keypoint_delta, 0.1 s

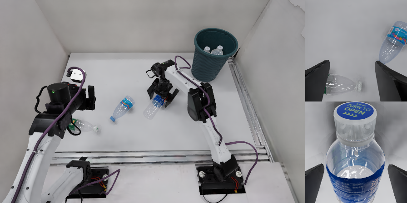R 43 826 504, -1 100 1, 84 1 -54, 94. L -281 609 390, 7 51 86, 99 7 -12, 67. Camera 854, 0 86 52, 100 -1 0

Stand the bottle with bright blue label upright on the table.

R500500500533501478466499522 L500500500496500501504501499
